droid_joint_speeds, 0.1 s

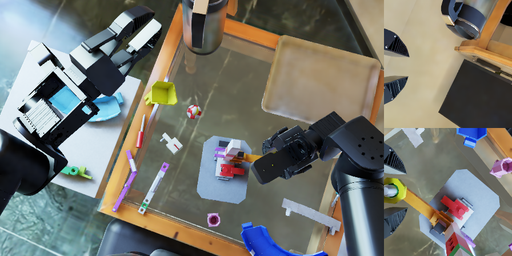R joints -20 -13 24 -58 74 -37 70, 340 -136 92, -15 14 -98, 66 76 1, 48. L joints 24 23 1 -114 133 19 2, 444 179 429, 89 -45 1, 17 36 92, 29. Camera 172 16 1086, 18 6 -98, 31 -95 0

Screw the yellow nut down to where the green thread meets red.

[-1.11, 0.15, 1.18, 1.15, 0.94, -1.37, -1.34, 0.49, 0.00, 0.00, 0.00, 0.00, 0.00, 0.00, 0.00, 0.69]
